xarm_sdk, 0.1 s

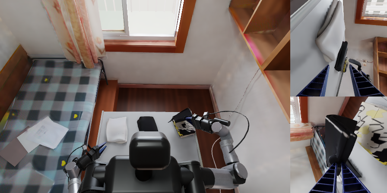R 453 -333 204, 63 50 -59, -45 -39 -81, 11. L 297 294 84, 77 -56 -31, 30 -11 95, 46. Camera -118 -3 1355, 56 -1 -83, -1 -100 1
right.set_servo_cartesian([452.7, -333.3, 204.2, -126.4, -1.2, -50.6])
right.set_gripper_position(88)
left.set_servo_cartesian([296.8, 293.6, 84.0, 108.0, 4.9, 55.5])
left.set_gripper_position(376)

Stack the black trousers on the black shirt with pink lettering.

right.set_servo_cartesian([465.4, -278.5, 232.8, -124.7, 0.0, -53.0])
right.set_gripper_position(0)
left.set_gripper_position(369)
